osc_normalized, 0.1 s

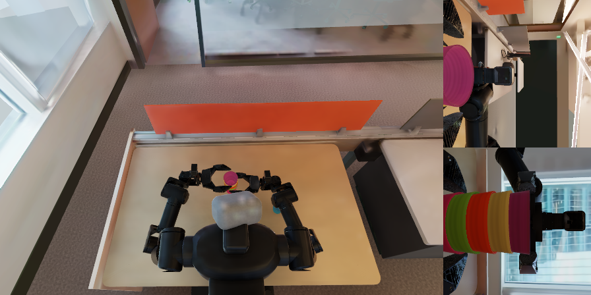R 383 10 267, 0 100 1, 100 0 1, 75. L 383 -8 350, 1 -100 1, -100 -1 -1, 92. Camera -135 28 1430, 55 2 -84, -1 -100 -2

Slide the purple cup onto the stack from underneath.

[0.000, 0.000, 0.000, 0.000, 0.000, 0.000, 0.27, -0.004, -0.002, -0.004, 0.003, 0.011, 0.000, -0.14]
